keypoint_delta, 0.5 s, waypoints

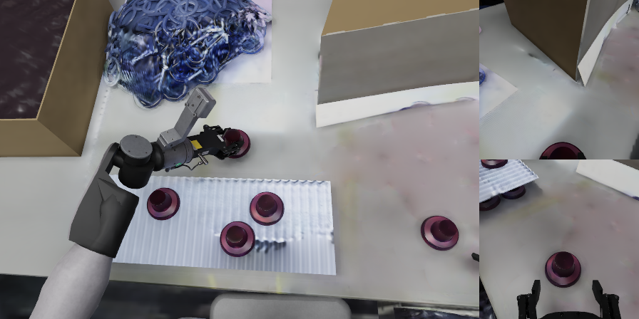R 410 764 143, -59 62 52, 66 0 75, 69. L -96 774 403, 63 62 47, 60 0 -80, 41. Camera 860, -9 91 41, 100 10 0

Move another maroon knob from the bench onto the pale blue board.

R471538526498501496504501503 L472466440488502507542502444
